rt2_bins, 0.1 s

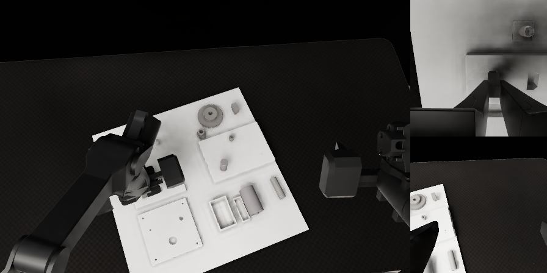R 348 -247 291, 78 1 -63, 0 -100 -1, 86. L 364 136 37, 7 2 -100, 33 -94 1, 6. Camera 152 4 779, 42 -1 -91, -3 -100 0

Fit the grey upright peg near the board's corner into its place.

0 128 128 128 128 128 128 0 129 128 126 128 128 128 255
